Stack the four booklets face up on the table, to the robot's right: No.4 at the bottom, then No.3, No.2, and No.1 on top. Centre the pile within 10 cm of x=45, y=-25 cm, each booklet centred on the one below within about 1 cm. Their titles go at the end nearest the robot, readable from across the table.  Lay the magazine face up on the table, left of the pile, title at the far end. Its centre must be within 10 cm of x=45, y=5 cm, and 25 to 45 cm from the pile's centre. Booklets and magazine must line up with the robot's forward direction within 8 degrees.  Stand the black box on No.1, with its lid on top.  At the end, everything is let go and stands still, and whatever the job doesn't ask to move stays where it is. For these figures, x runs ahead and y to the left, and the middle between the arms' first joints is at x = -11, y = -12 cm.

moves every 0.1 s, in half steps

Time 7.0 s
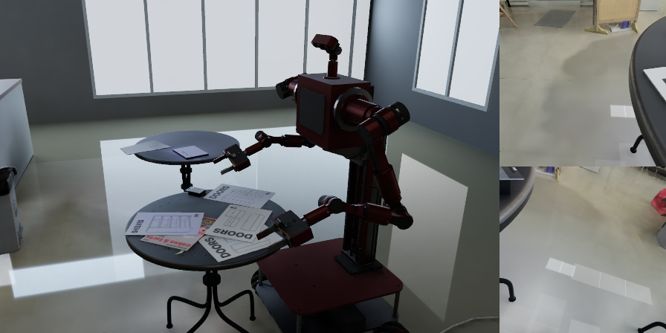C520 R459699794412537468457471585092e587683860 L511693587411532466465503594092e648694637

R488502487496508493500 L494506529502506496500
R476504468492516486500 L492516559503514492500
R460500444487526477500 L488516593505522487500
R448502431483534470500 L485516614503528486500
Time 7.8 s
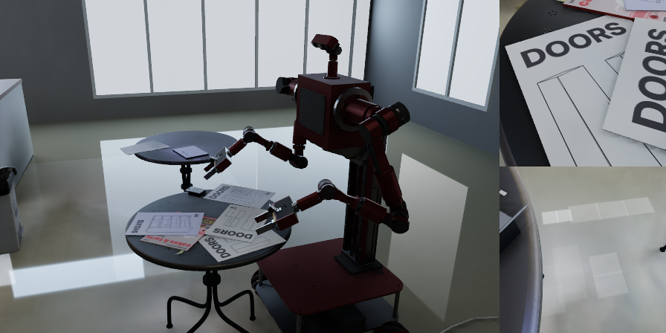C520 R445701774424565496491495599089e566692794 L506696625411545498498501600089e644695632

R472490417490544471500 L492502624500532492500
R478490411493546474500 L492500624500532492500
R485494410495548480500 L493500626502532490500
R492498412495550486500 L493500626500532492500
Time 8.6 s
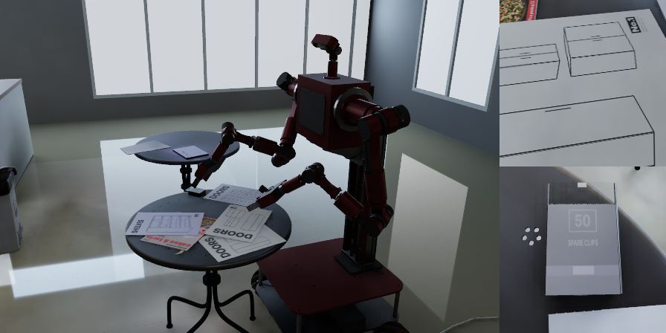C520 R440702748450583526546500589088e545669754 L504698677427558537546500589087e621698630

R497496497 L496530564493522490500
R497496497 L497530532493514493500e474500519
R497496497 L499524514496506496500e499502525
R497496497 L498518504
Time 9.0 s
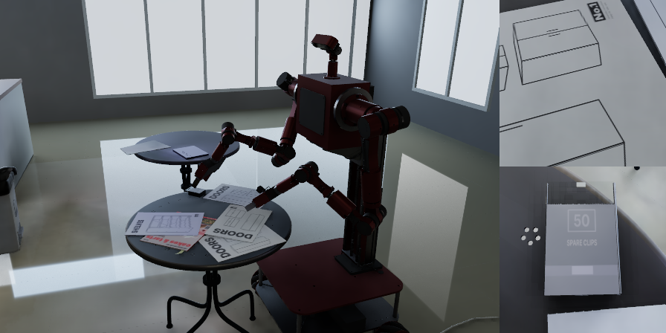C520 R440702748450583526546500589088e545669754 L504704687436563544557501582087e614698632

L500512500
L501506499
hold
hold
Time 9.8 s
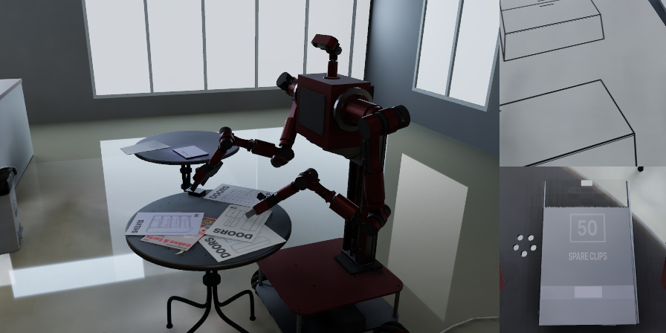C520 R436709749449582526546500589075e543671757 L504713688436563544556500583087e619698630

R487542509500500500493 L508526488500504500500e519500491
R496528504500500500494 L517516477500508500500e517498471
R500514500500500500470 L524508459501512499500
R500504500500500500471 L532506446499516499500
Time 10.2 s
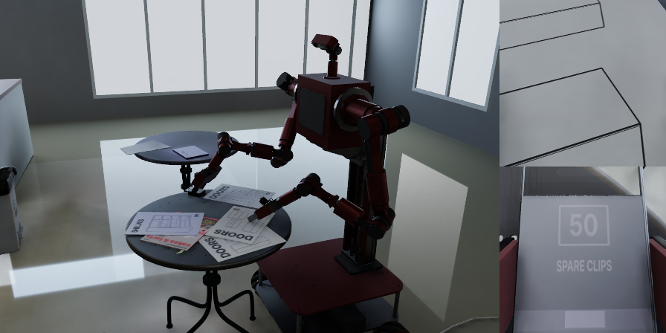C520 R435714750449582526546500589053e543672759 L507715683438562548562500579087e622697624

R500500500500500500488 L535506441499516499500
R500500500500500500488 L534504442500516500500
R492482512503498503488 L531504448499514499500
R483462526504496507490 L527504453499512499500
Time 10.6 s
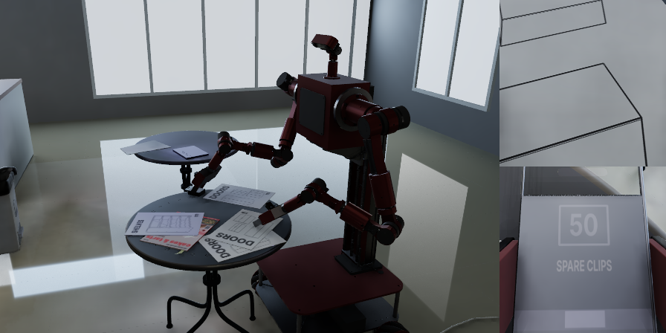C520 R434714750449582526545500589053e543673759 L514715672444562555570500571087e625692603

R469454558504496507490 L514480474500508500500
R460454583504494507490 L505458490
R455462601503496506490 L497458506499502499500
R454468607501496504490 L495470513
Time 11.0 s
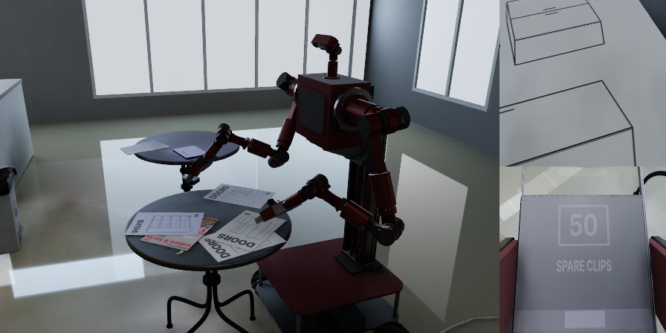C520 R427704766443578526541500591053e539676765 L516709668447564556573500568087e622689596

R454474613501496504490 L485478552494514497500
R454478613 L478484588490524495500
R454482613501498501490 L470476609492530497500
R454484613501496501490 L465470619493532498500
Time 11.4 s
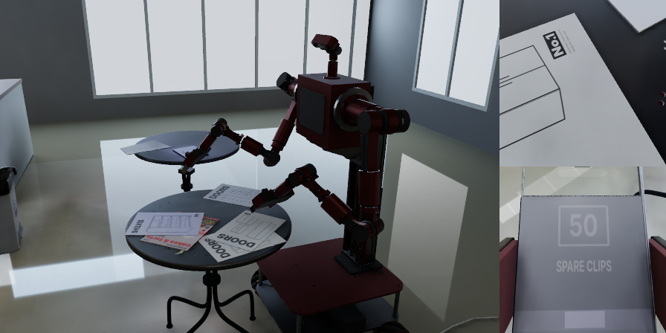C520 R417700792442578524538499593053e528681777 L511704687460569561584502554087e600689604

R454486616500496503490 L464468620494534500500e380492585
R454488616 L464468623497534500500e394488600
R455490617500498500490 L466474626503534500500
R455492614 L466480623504536502500
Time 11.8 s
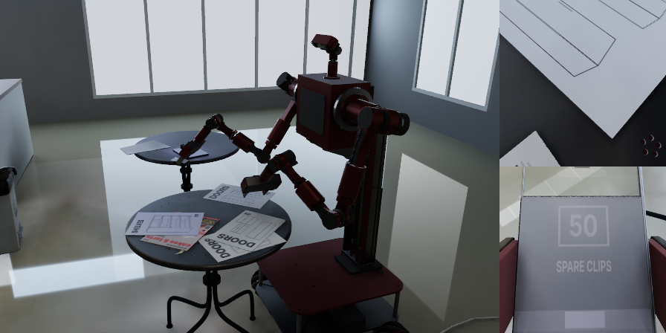C520 R407698816440577523535500594053e517682792 L504700713477570568595503530087e578686621

R457496616500498500490 L472500599506532500500e441478578
R455496617500496500490 L477516578507526499500e467488576
R455498617 L488530552507516496500
R457500616500500497490 L490534531507510496500
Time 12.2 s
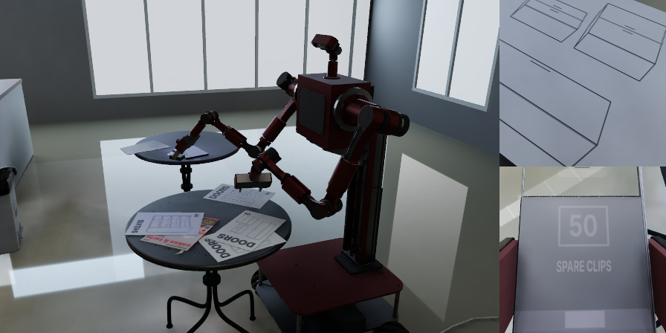C520 R398698840441578521533500594053e507681808 L501704728490566574599501512087e570683633

R458504617499498496490 L495528513504506499500
R458504617 L498518504e513508523
R458510617 L500510500e514510528
R460512616500500497490 L503504503
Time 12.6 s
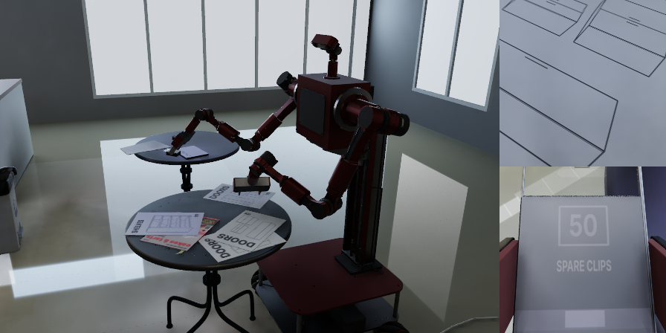C520 R389700864442579520532500595053e498676824 L500707729491565575599501511087e571684636

R462520616499502496490
R461524614497502494490
R472532591497502494490
R480534573499506496490 Le508504517
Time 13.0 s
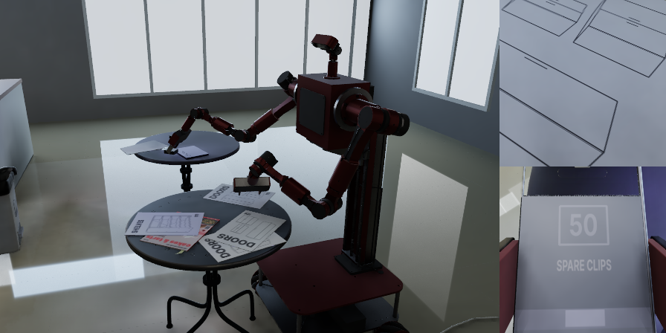C520 R382705884445581520534500594053e491669838 L500707729491565575599501511087e571684636

R491540541 Le509504519
R498538518499502499490
R500532506
R500524503
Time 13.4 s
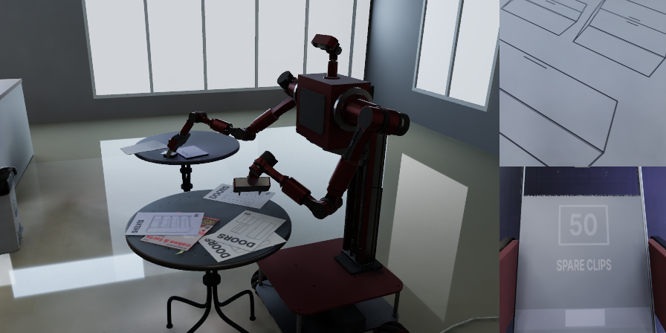C520 R380713888446582520535500594053e490667841 L500707729491565575599501511087e572684638

R500512500500500500523
R500504500500500500523
R500500500500500500508
hold
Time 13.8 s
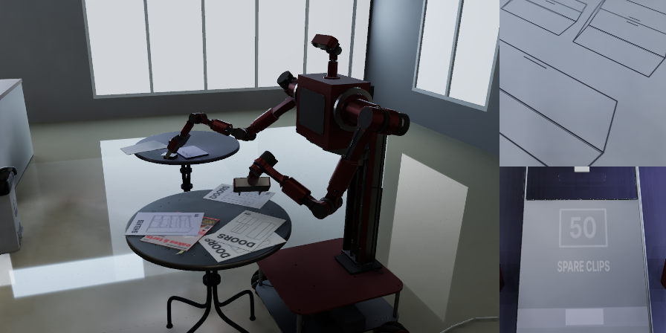C520 R380714888446582520535500594075e491667841 L500707729491565575599501511087e572684638

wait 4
R509476498
R517452495
R519446494
R517452492
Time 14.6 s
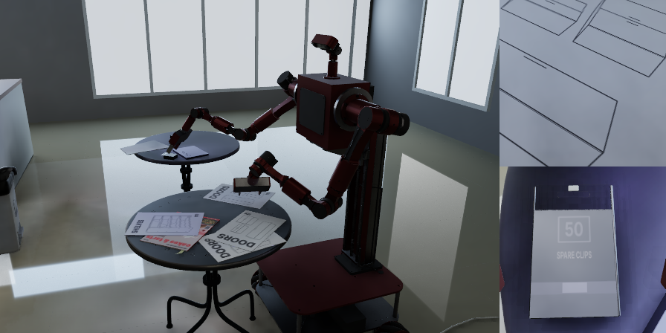C520 R384704888446582520535500594075e491668841 L500707729491565575599501511087e572684638

R510474493 Le505502512
R503494497 Le505502512
hold
hold
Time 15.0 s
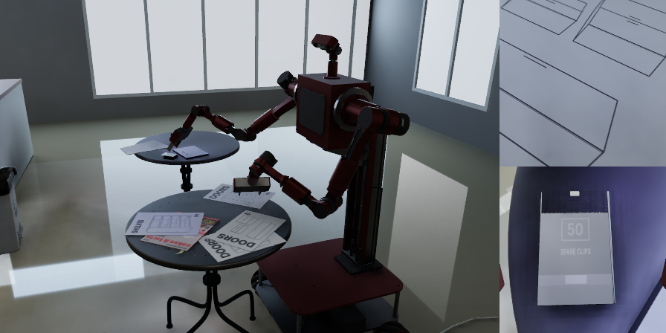C520 R384702888446582520535500594075e491668841 L500707729491565575599501511087e572684639

hold
R503500470501494499500 L497522503
R505500441501488499500 L494544505
R508502406501482501500 L498544504
R512502383501478501500 L501534501
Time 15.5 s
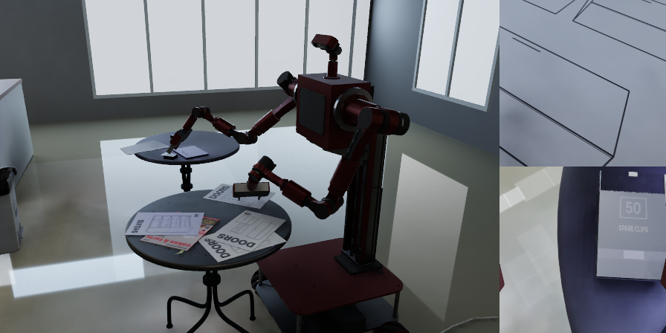C520 R386702873444581516526499597075e494672835 L500714729491565575599501511087e574685640

R515504372503476500500 L510522493
R517500373503476500500 L519514485
R518500375501476501500 L534508472
R518498375501476501500 L546504461
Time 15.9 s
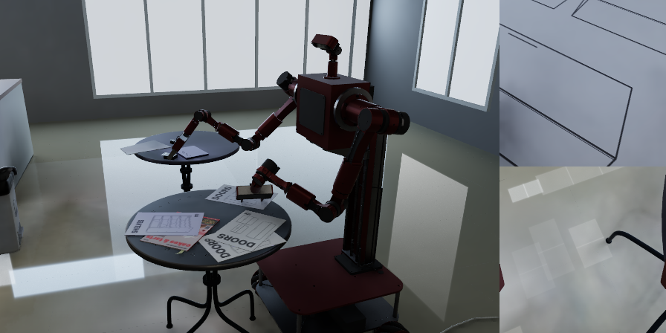C520 R389702846441581507509498600075e500678824 L504715726491564576599501511087e579688637

R520498373501478501500 L550506457
R520496373500478503500 L551504458
R521496375500478503500 L551504458
R522494376500478503500 L551504458
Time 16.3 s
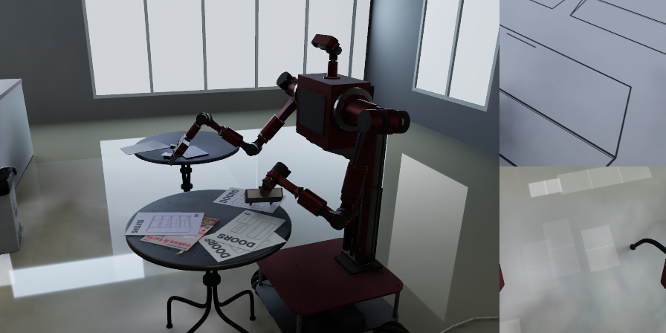C520 R393701820439580498493497600075e506681815 L514715717491564576599501512087e589692630

R524494375500478503505 L550504457
R524494375500478503505 L550504457
R524494375500478503500 L540500466
R524494375500478503500 L528496477
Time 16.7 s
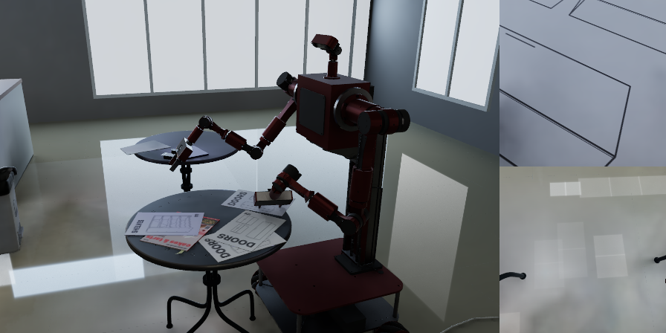C520 R398700794439578488477497597080e510683805 L524715710491565576599501511087e597694624

R525492377500478503500 L513474488
R525492377500478503500 L504452496
R525492377500478503500 L489456491499490499500
R527492375497478503500 L478470479497482500500
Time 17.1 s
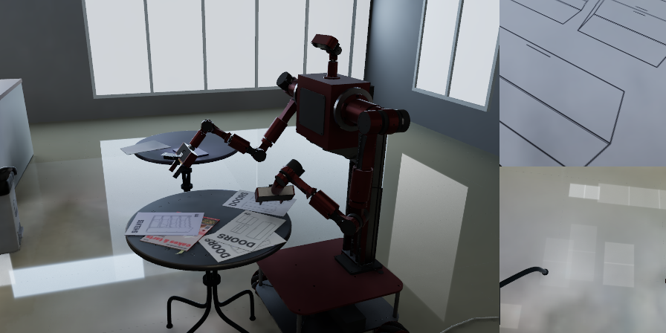C520 R404699769441577478462497592080e514683797 L523708707488566574599500516087e597694623

R527490375497480503500 L453468451496464501500
R528492377500480503500 L430464426494446500500
R528492377498478504500 L423464413494440500500
R528492377497478503500 L423464408494438500500
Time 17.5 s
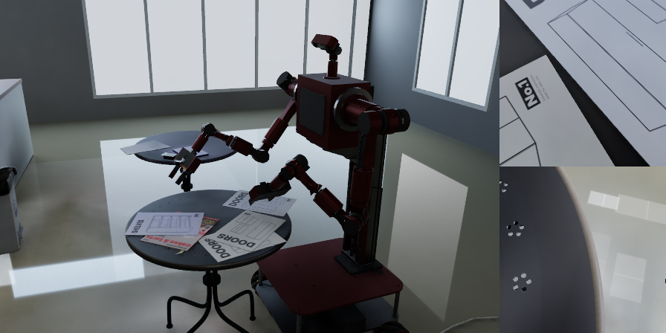C520 R410698743443576468448497585080e516681788 L509701692462569562585501552087e599695627

R528492377497480503505 L426466402494438500500
R528492377497480503505 L426468399496438498500
R529494378497480503500 L428472395497438500500
R529494378496480501500 L430474394497438500500
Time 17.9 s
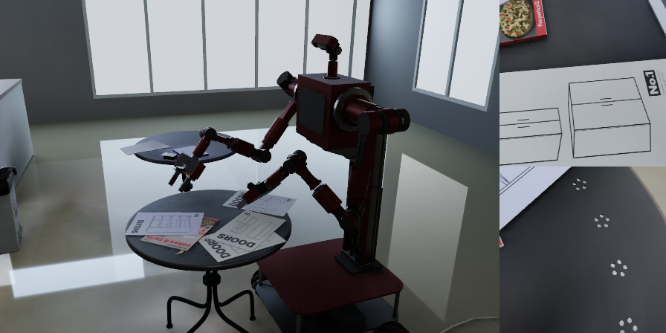C520 R415696720447574460438498578085e518678780 L495695673441570540558502582087e597695635

R531496377494478503500 L432480391497438500500
R531496377496478504500 L435484391499438501500
R531500377497480503500 L438492391499436501500
R531500377494480503500 L440498390500436503500
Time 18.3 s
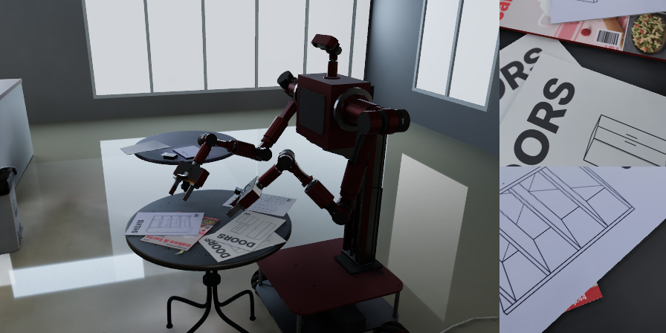C520 R421696694452572449426499568085e517673772 L481692649429570508514503599087e592693644

R534506377494478503500 L442512393500438506500
R532512378494478503500 L446522394500438506500
R527520394493482504500 L457540406501444507500
R524528410493484504500 L464552419500448508500
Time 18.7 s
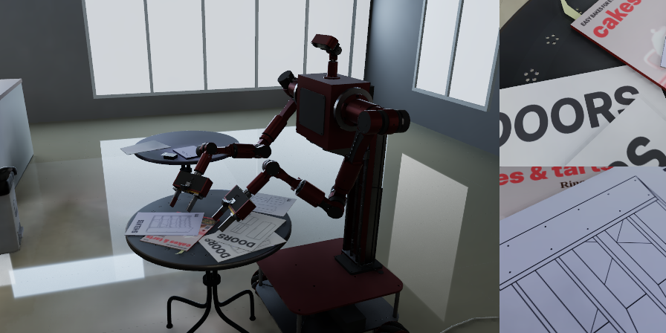C520 R427699669459568439417500556085e516667764 L469696627429566476469501595087e587690653

R517532441494490503500 L478552447498462507500
R508530468496494501500 L489544470500478506500
R503522486 L498532486500490503500
R500516497 L502522496
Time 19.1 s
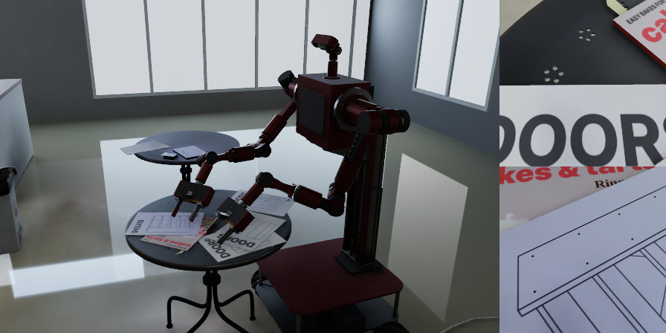C520 R431705660462566435414501551085e515666763 L466705619433563462451500587087e588689656

R500508500 L501512499
L501504499
hold
hold
L504524496
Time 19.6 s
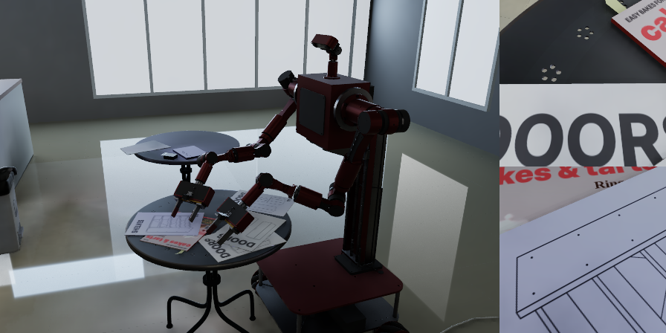C520 R430706660462565435414501551085e515666763 L466706619432563462451500587087e588689656

L507546493
L506546495
L503538497
L510526496
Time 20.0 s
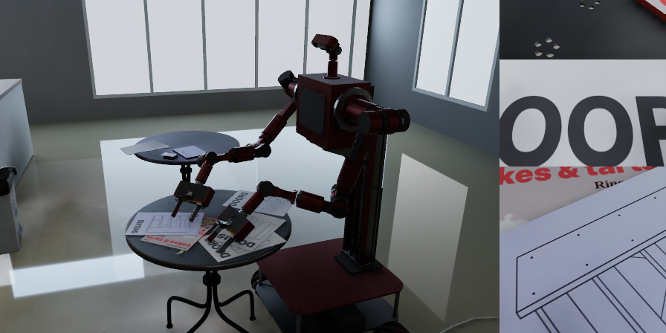C520 R430706660462565435414501551085e515666763 L466715619432563462451499587087e592691655

L519518494
L539510489
L556504487
L563506486
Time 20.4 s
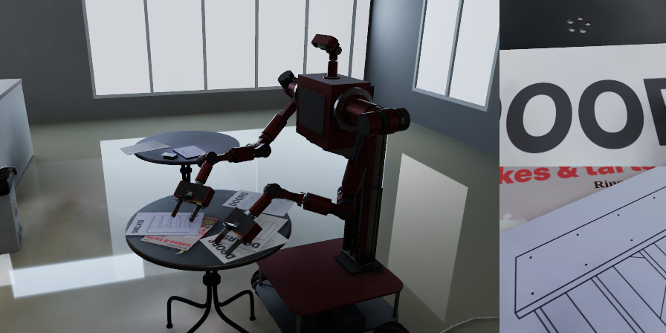C520 R430706660462565435414501551085e515666763 L473715616432562462451500587087e598692655

L563506486
L563506486
L562506484
L550502487
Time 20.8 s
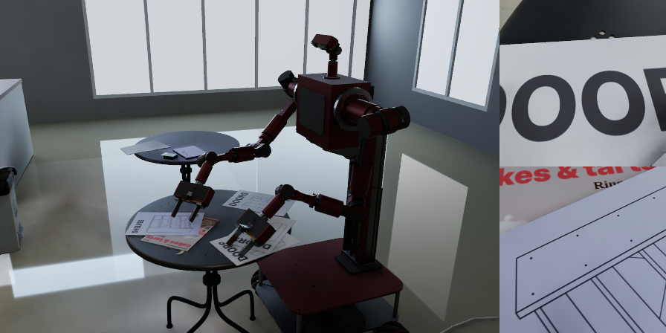C520 R430706660462565435414501551085e515666763 L486715613432562462451500587087e609695654

L539498492
L520478498
L506456500
L491462502500504500495
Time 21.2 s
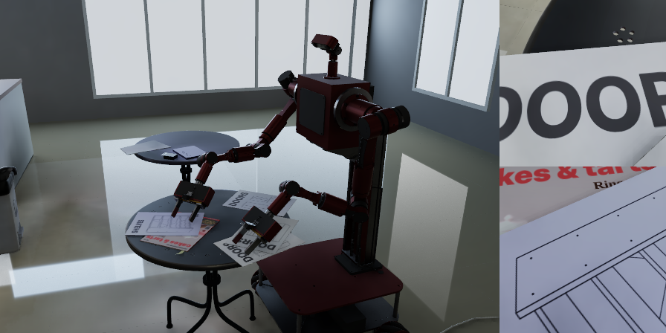C520 R430706660462565435414501551085e515666763 L491712611433564461450501587087e611695655

L480474505500508500495
L444480516500528500488
L410480529500546500490
L394474529500550500486
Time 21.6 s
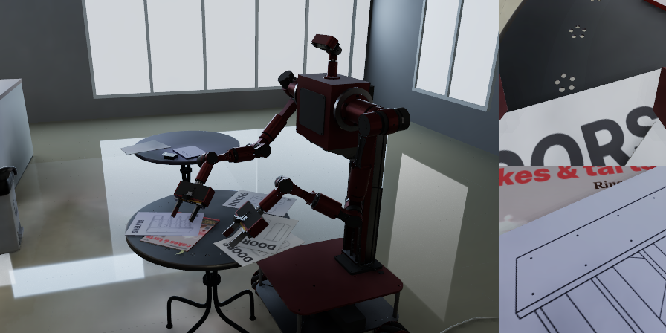C520 R430706660462565435414501551085e515666763 L476706617426564480474500596069e601694641

L387468531499550499488
L385464532497550497485
L385462532496548498488
L391472532499544501495
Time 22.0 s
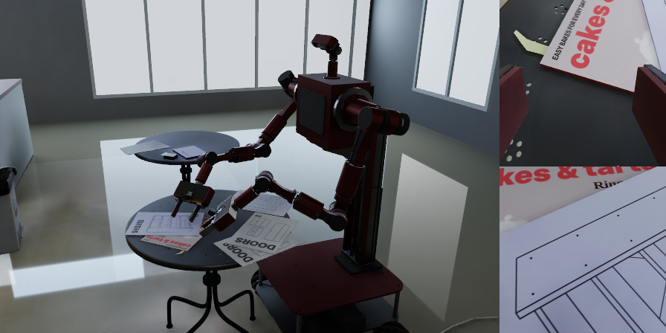C520 R430706660462565435414501551085e515666763 L453701625424565507510502599051e581686620

L397480532500542503500
L422498525501532504500
L445510517503522506500
L472526514505514506500
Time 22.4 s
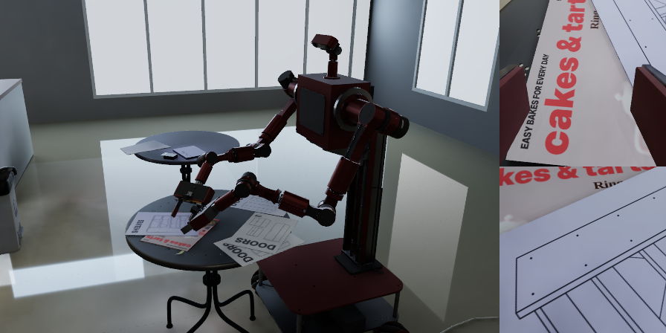C520 R430706660462565435414501551085e515666763 L438701631425562524532501595050e569678610

L485528511505508506500
L494524505
L499518501
L500510500
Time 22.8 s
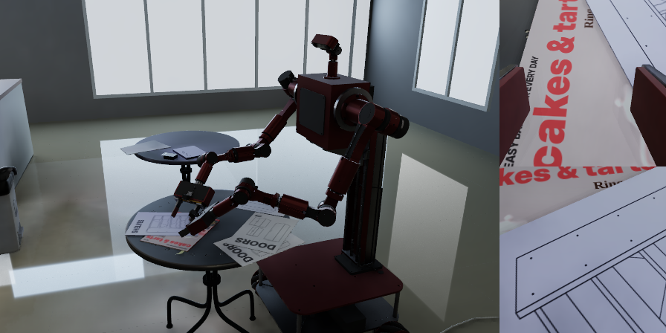C520 R430706660462565435414501551085e515666763 L437705632425560527534501594050e569678610

hold
hold
hold
R497524500 L501518501
R497546500 L501536501
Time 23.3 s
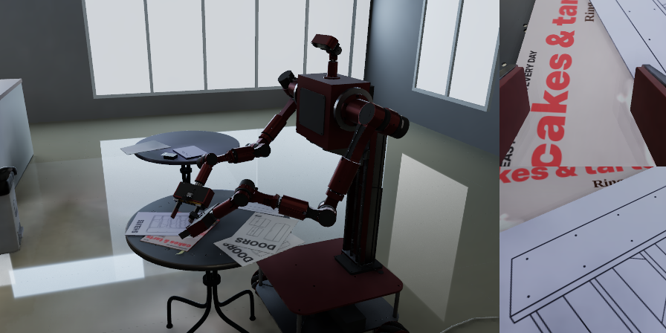C520 R430708660462565434414500551085e515666763 L437708631425560527534501594050e570678610

R500544500 L501540501
R500534500 L501534501
R494522511500496500500 L500526500
R489512524500492500500 L500520500
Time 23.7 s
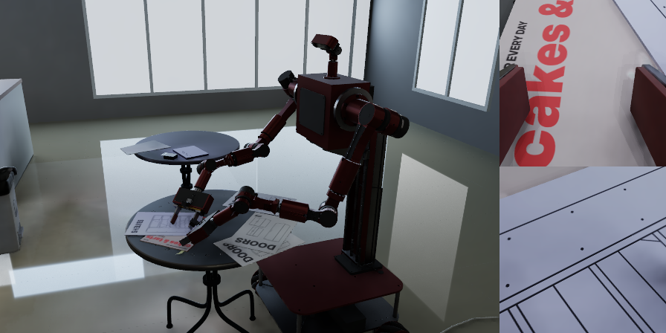C520 R429714661463564433413500549085e513666765 L437714631425560527534501594050e571679611

R483506540499488499500 L500510500
R482502552499484499500 L503504500
R481502559500484500500 L503504500
R482502557500484500500 L501504499
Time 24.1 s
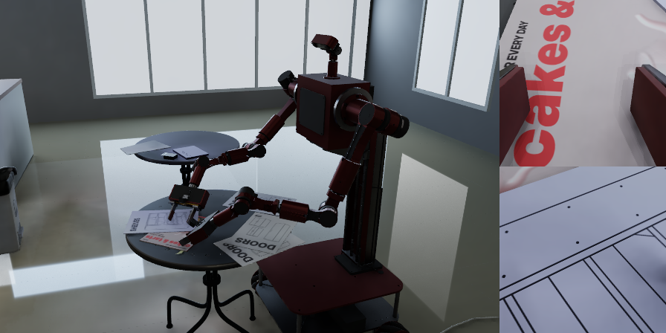C520 R425714671471564429407499538085e509669772 L437714631424559527534500594050e571679611

R482502557500482500500
R483502559501482499500
R488502560501482499500
R489502559500482500500
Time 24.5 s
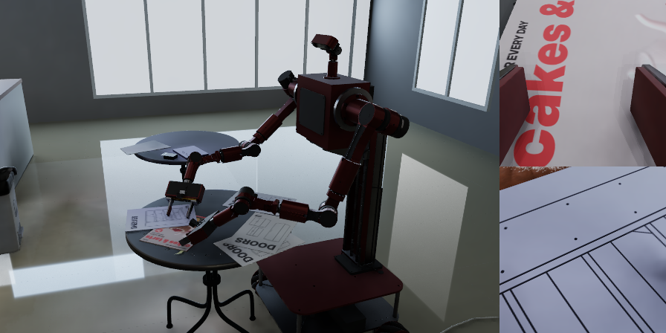C520 R423714681480564426404500526085e504670778 L437714631424559527534500594050e571679611

R490502560500482500500
R492502562500482500500
R495502559500482500500
R497502559500482500500
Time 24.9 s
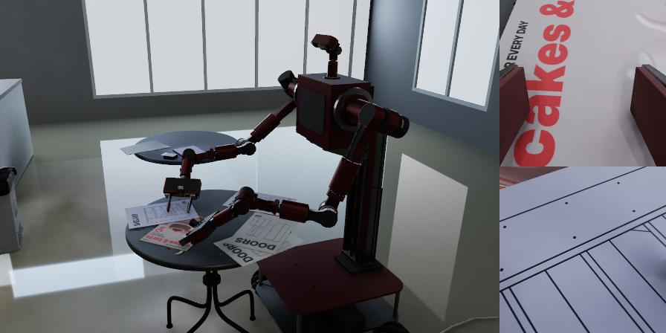C520 R421714695491564423401499511085e498669787 L437714631424559527534500594050e571679611

R499502561500482500500 L501480501
R502502564501482499500 L501458501
R504502564501480499500 L504462507501498501500
R506502565500480500500 L508474514504500504500
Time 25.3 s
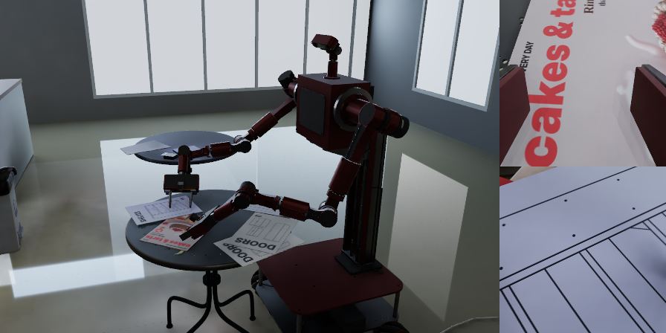C520 R422714708502564423400499496085e493668794 L438709632424559527534500594050e572680612

R507502564500480500500 L528476551505502509518
R510504564501480499500 L545472581505504512518
R513504564501482499500 L554474600503504506519
R514504563500482500500 L555472607500504500515
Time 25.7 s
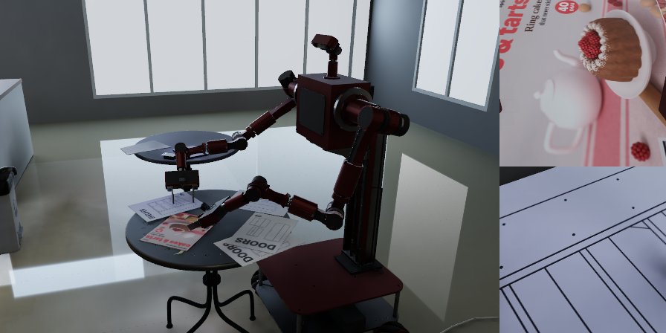C520 R424714721513564424402498481085e489667801 L447703649422555530536500593081e579686621

R519506562499480499500 L544484590497502494506
R521504562500480497500 L534500569495500491500
R523504563501482499500 L518514543493498490500
R524504562503482500500 L509526527496496490500
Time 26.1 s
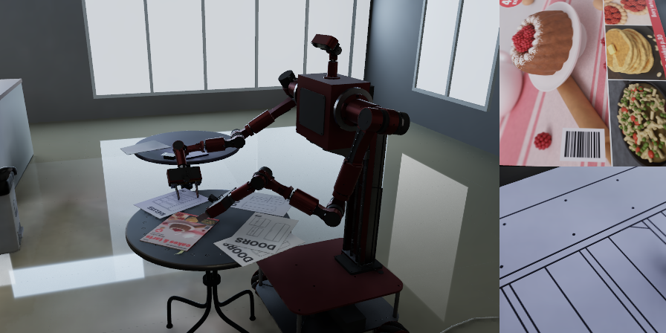C520 R429714734524564427406498467085e486666808 L453703662425560528536501593084e581688632

R526504558501482499500 L504522513499498493500
R526504555500482500500 L501516504e500500494
R518492538500488500500 L500508500
R510482523
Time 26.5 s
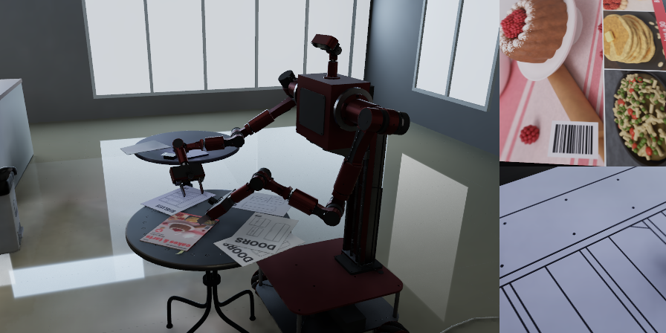C520 R433714743532564430409498458085e486666812 L453706663427562527535500594084e580688633

R505464509
R501450501
R500470500
R500492500
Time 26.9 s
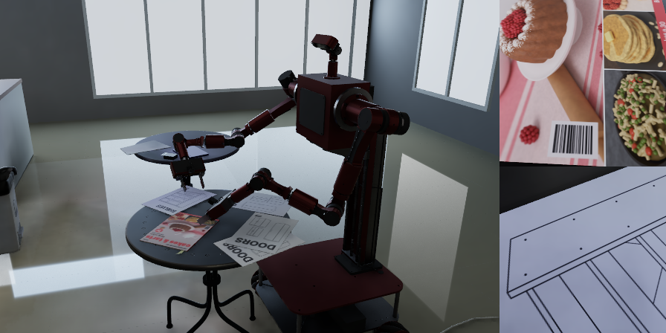C520 R434708744532565431410499457085e486667813 L453706663427562527535500594084e580688633

hold
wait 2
R505492509495510491500 L497522503
R511484515487522482500 L493542504
R516478526478534474500 L497542503
